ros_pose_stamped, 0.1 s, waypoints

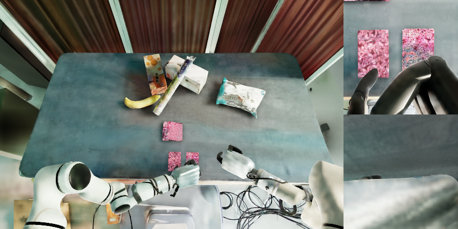R 357 -266 82, 40 -14 -91, 27 96 -3, 69, tips -24 83 138, -31 140 144, -31 81 87, -46 85 74, -65 86 72. L 316 -75 39, 42 -1 -91, -7 -100 -3, 69, tips 7 83 140, 19 141 147, 23 83 92, 38 90 76, 56 92 67. Camera 194 -30 854, 42 1 -91, -2 -100 -2
right_pose: {position: {x: 0.3572, y: -0.2657, z: 0.0820}, orientation: {x: 0.130, y: 0.967, z: -0.043, w: 0.213}}
right_gripper: {position: 0.0689}
right_thumb: {thumb_x: -0.0236, thumb_y: 0.0831, thumb_z: 0.1382}
right_index: {index_x: -0.0309, index_y: 0.1397, index_z: 0.1444}
right_middle: {middle_x: -0.0305, middle_y: 0.0812, middle_z: 0.0873}
right_ring: {ring_x: -0.0459, ring_y: 0.0851, ring_z: 0.0741}
right_little: {little_x: -0.0653, little_y: 0.0856, little_z: 0.0718}
left_pose: {position: {x: 0.3159, y: -0.0754, z: 0.0393}, orientation: {x: -0.976, y: 0.036, z: -0.213, w: 0.005}}
left_gripper: {position: 0.0692}
left_thumb: {thumb_x: 0.0065, thumb_y: 0.0832, thumb_z: 0.1399}
left_index: {index_x: 0.0190, index_y: 0.1411, index_z: 0.1466}
left_middle: {middle_x: 0.0234, middle_y: 0.0826, middle_z: 0.0921}
left_ring: {ring_x: 0.0384, ring_y: 0.0900, ring_z: 0.0765}
left_little: {little_x: 0.0564, little_y: 0.0917, little_z: 0.0672}

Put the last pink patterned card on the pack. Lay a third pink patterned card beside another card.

right_pose: {position: {x: 0.3571, y: -0.2661, z: 0.0813}, orientation: {x: 0.129, y: 0.968, z: -0.042, w: 0.213}}
right_gripper: {position: 0.0769}
right_thumb: {thumb_x: -0.0235, thumb_y: 0.0836, thumb_z: 0.1379}
right_index: {index_x: -0.0309, index_y: 0.1392, index_z: 0.1444}
left_pose: {position: {x: 0.3180, y: 0.0306, z: 0.0716}, orientation: {x: -0.976, y: 0.033, z: -0.215, w: 0.005}}
left_gripper: {position: 0.0767}
left_thumb: {thumb_x: 0.0064, thumb_y: 0.0837, thumb_z: 0.1395}
left_index: {index_x: 0.0191, index_y: 0.1405, index_z: 0.1466}
